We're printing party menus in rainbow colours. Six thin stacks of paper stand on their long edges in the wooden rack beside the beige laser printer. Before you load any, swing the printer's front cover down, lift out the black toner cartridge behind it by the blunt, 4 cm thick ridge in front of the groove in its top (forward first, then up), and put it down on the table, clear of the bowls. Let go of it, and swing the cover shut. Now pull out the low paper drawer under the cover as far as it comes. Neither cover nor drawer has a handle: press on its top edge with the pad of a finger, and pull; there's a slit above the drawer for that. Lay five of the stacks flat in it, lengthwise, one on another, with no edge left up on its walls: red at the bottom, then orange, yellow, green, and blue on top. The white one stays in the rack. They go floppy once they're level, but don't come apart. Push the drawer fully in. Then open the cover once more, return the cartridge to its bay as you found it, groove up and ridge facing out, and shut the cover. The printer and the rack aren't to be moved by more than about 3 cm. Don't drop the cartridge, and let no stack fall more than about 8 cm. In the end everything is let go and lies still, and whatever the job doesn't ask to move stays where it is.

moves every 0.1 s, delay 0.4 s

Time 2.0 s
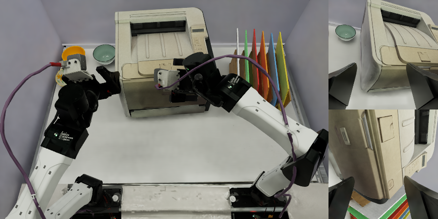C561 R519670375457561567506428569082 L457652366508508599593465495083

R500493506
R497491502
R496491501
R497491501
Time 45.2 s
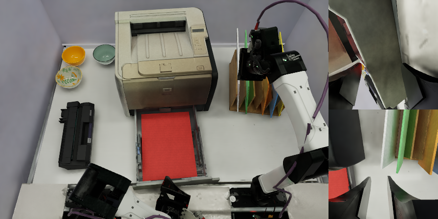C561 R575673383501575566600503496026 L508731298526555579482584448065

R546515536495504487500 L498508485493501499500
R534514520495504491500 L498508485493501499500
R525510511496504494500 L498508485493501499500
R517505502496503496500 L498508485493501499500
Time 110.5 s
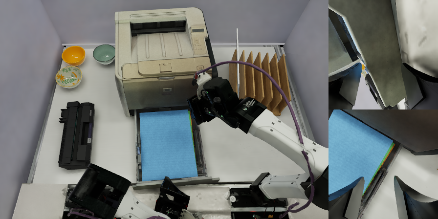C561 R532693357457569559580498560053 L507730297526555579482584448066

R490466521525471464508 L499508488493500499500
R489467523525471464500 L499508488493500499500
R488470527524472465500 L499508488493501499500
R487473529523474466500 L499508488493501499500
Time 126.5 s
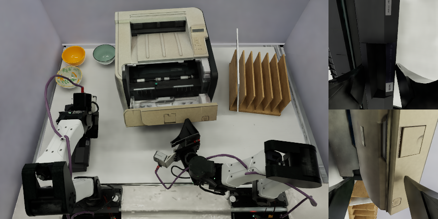C561 R522702344460508591501400509082 L423728347474589536597524510047

R518542502494502481500 L500479517507502503490
R519542502494502481500 L499482517508502503490
R518542502494502481500 L498487514507501503490
R518542502494502481500 L496492509505500503490
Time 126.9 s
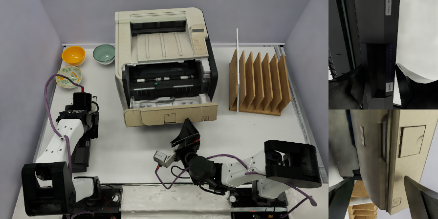C561 R522702344460508591501400509082 L424728346474590535597524509047

R518542502494502482500 L495495507504500503490
R519542502494502482500 L495495506503500502490
R519542502494502481500 L496496506503500502490
R519542502494502481500 L496497504502500502490
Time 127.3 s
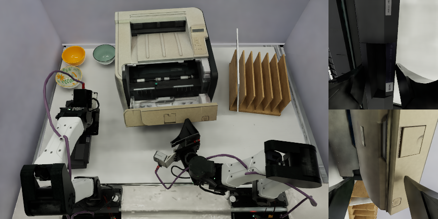C561 R522702344460508591501400509082 L425724349475589539597524508047

R519542502494502481500 L497498502
R519542502494502481500 L498499501
R519542502494502481500
R518542502494502481500
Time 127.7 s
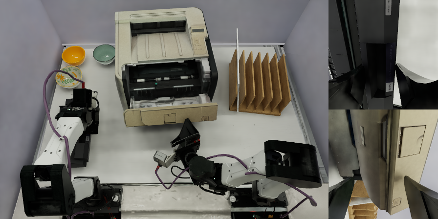C561 R522702344460508591501400509082 L424723350474588541597525508047

R519542502494502481500
R519542502494502481500
R519542502494502481500 L500496494498502501490
R519542502494502481500 L500491489497505502490
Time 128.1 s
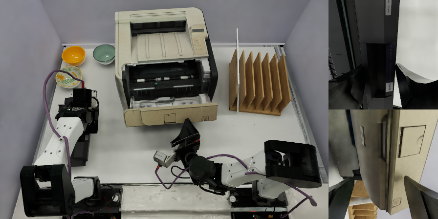C561 R522702344460508591501400509082 L424723351473587541596526508047

R519542502494502481500 L501476480497511505490
R518542502494502481500 L502463472496516507490
R519542502494502481500 L505448465497520509490
R519542502494502481500 L507441461498523511490
R518542502494502482500 L508440457498524511490
R518542502494502482500 L508443454498524510490
R519542502494502481500 L509446452498523509490
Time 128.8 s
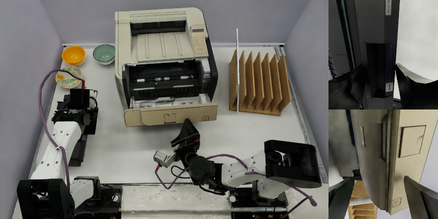C561 R522702344460508591501400509082 L424714347474585546596530500047

R519542502494502481500 L510448453498523508490
R519542502494502481500 L516446463501525508490
R519542502494502481500 L520444473503526508490
R519542502494502481500 L534447496504529508490
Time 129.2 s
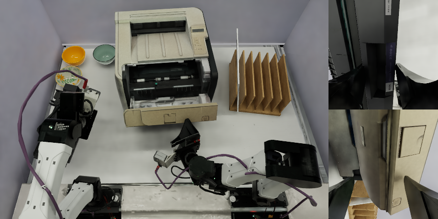C561 R522702344460508591501400509082 L427692338478578559590539482047

R519542502494502481500 L546451517504530507490
R518542502494502481500 L558465535502528508490
R519542502494502481500 L566476546500526509490
R519542502494502481500 L571485548500524511490
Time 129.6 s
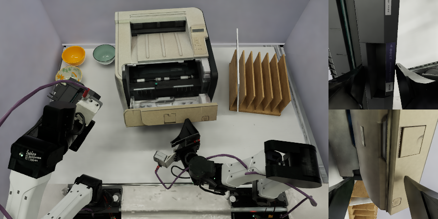C561 R522702344460508591501400509082 L433670326492570571580547462047

R519542502494502481500 L574486548502524510490
R519542502494502481500 L579486546504524508490
R519542502494502481500 L582488545505523507490
R518542502494502481500 L583492541505523506490
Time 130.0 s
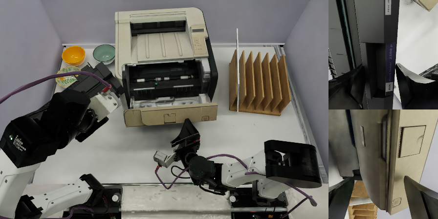C561 R522702344460508591501400509082 L448658332511569572560553441047

R519542502494502481500 L585495539505523505490
R518542502494502482500 L586502537504523503490
R518542502494502482500 L588506535503523502490
R519542502494502481500 L581511531501521499490
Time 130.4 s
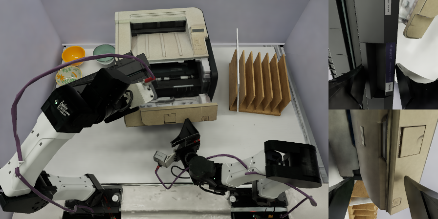C561 R522702344460508591501400509082 L469655344518571568538559428047

R519542502494502481500 L574514527501518497490
R519542502494502481500 L556512520500513496490
R518542502494502481500 L540508513501510496490
R519542502494502481500 L528500508501507494490
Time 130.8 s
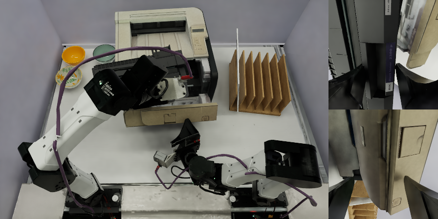C561 R522702344460508591501400509082 L491657355524573564518562423047

R519542502494502481500 L521495505502505493490
R518542502494502481500 L518493503502504493490
R519542502494502481500 L517494503502504493490
R518542502494502481500 L517494503502504494490
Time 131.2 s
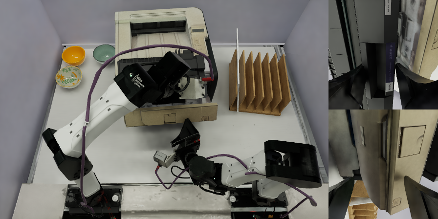C561 R522702344460508591501400509082 L504663360528575559508560420047

R518542502494502481500 L517495503502504494490
R518542502494502481500 L516495503502503494490
R519542502494502481500 L513496503501502495490
R519542502494502482500 L509498502501502497490
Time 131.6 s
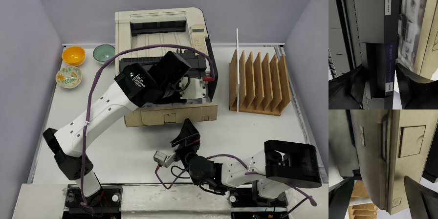C561 R522702344460508591501400509082 L504662361529575560508560421047

R518542502494502482500 L505500502
R519542502494502481500
R519542502494502481500
R519542502494502481500 L498502499
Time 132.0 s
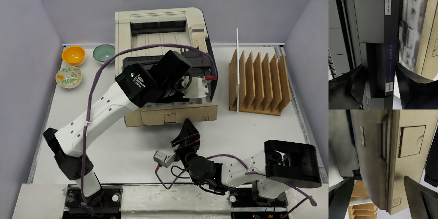C561 R522702344460508591501400509082 L508661361534573560509561421047

R519542502494502481500 L498502499
R519542502494502481500 L499509498495500500490
R519542502494502481500 L501515497491502498490
R519542502494502481500 L500528499485502498490
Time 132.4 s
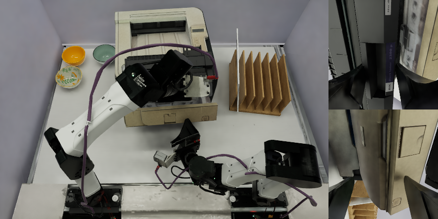C561 R522702344460508591501400509082 L509661362536572560509561421047

R519542502494502481500 L499541500479502498490
R519542502494502481500 L493549505475500499490
R519542502494502481500 L491554507473499501490
R518542502494502481500 L491551505475499501490
R519542502494502481500 L491546501478499501490
R519542502494502481500 L490539497481500501490
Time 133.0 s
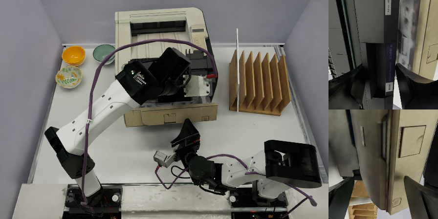C561 R522702344460508591501400509082 L510665362541575552508554416047

R519542502494502481500 L489534496484500500490
R518542502494502482500 L487529498486500501490
R518542502494502481500 L486526500488501501490
R519542502494502481500 L486522502489501501490
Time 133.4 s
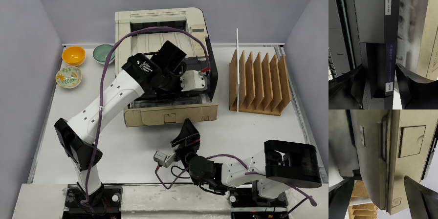C561 R522702344460508591501400509082 L509676367539583539510539408047

R519542502494502481500 L485521501489501501490
R519542502494502481500 L488520504490501501490
R518542502494502481500 L490519508491501501490
R518542502494502481500 L489517514492500502490
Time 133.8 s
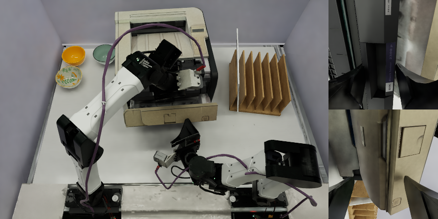C561 R522702344460508591501400509082 L506681369539586534511532406047

R519542502494502481500 L488513519494498501490
R519542502494502481500 L488507521495498500490
R519542502494502481500 L490501516496499499490
R519542502494502481500 L493499514496500499490
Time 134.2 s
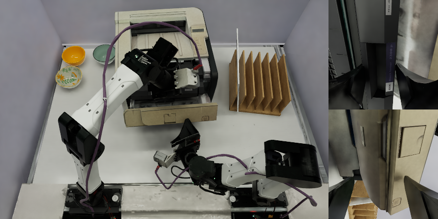C561 R522702344460508591501400509082 L505685371540587529508528404047

R519542502494502482500 L494502513496500500490
R518542502494502482500 L497505510495500500490
R518542502494502481500 L499508508494500500490
R519542502494502481500 L499508506494500500490
